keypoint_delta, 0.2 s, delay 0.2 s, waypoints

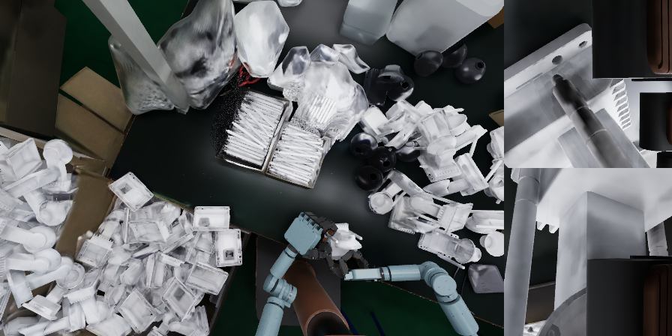R 341 1040 -234, -8 51 86, 98 19 -2, 68, tips -73 -65 114, -93 -150 119, -65 -153 116, -14 -81 61, 5 -92 53. L 284 988 -171, 75 61 -26, 29 6 96, 5, tips -67 87 93, -68 106 103, -42 103 94, -12 82 61, 8 92 54. Camera 1082, 0 100 7, 100 0 0

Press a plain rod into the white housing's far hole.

R501500500502501499493499501t500500500r500500500l500500500 L500499506498502496501502504t499500501i500501501m500500500r500500500l500499498
